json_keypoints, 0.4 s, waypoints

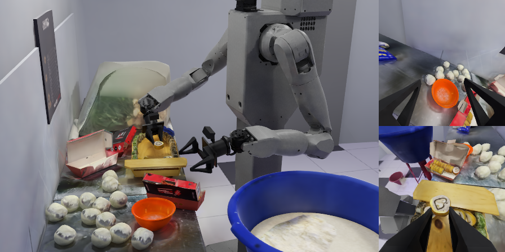R 464 -97 158, -2 80 -60, 99 -5 -9, 32. L 492 372 278, 98 6 -19, 11 -96 27, 89. Camera 972 1695 919, -32 -88 -34, -94 35 0
{"right": {"points": [466.3, -193.2, 230.2, 438.1, -95.8, 160.9, 490.3, -98.2, 156.1]}, "left": {"points": [374.4, 364.7, 300.5, 497.9, 319.3, 292.7, 486.1, 423.8, 262.8]}}

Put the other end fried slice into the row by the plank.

{"right": {"points": [446.4, -229.8, 198.9, 436.3, -119.4, 146.3, 485.8, -128.8, 141.5]}, "left": {"points": [374.3, 364.5, 300.3, 497.9, 319.1, 292.5, 486.0, 423.6, 262.6]}}
